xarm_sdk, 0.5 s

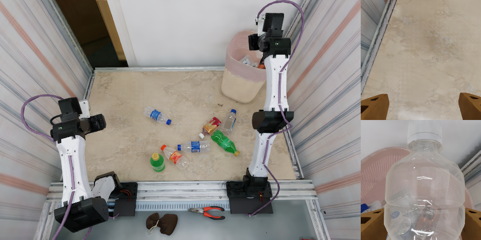R 563 -356 389, 82 -23 -52, -6 -95 31, 60. L 231 377 238, 54 17 -83, 30 -95 0, 63. Camera -166 0 962, 49 0 -87, -1 -100 -1
right.set_servo_cartesian([562.6, -355.6, 388.7, 148.7, -52.7, 22.0])
right.set_gripper_position(554)
left.set_servo_cartesian([230.5, 377.1, 237.5, -179.9, -34.2, 17.4])
left.set_gripper_position(577)

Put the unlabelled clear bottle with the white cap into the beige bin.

right.set_servo_cartesian([590.5, -389.4, 311.9, 148.4, -44.0, 17.1])
right.set_gripper_position(508)
left.set_servo_cartesian([230.4, 377.1, 237.4, -179.8, -34.1, 17.3])
left.set_gripper_position(588)
